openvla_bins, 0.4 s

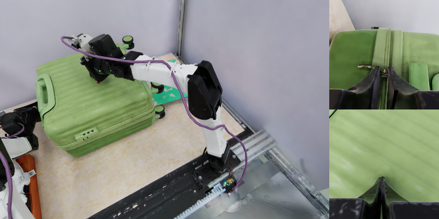R -290 -140 709, -79 -12 60, 50 -71 50, 0. L -558 -37 817, -22 -72 66, -3 -67 -74, 12. Camera 753, 0 -60 -80

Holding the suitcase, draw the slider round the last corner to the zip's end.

128 128 128 128 128 128 0 116 109 136 131 129 133 12
